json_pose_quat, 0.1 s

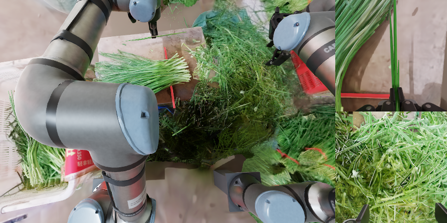R 577 -393 181, 0 0 -100, 97 -23 0, 87. L 745 96 109, -1 0 -100, 99 16 -1, 7. Camera 222 60 738, 22 -3 -98, -3 -100 2
{"right": {"position": [0.577, -0.393, 0.181], "rotation": [0.000, 0.786, 0.619, 0.002], "gripper": 0.087}, "left": {"position": [0.745, 0.096, 0.109], "rotation": [0.004, -0.650, -0.760, 0.002], "gripper": 0.007}}

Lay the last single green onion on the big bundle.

{"right": {"gripper": 0.088}, "left": {"position": [0.743, 0.099, 0.113], "rotation": [0.003, -0.650, -0.760, 0.000]}}
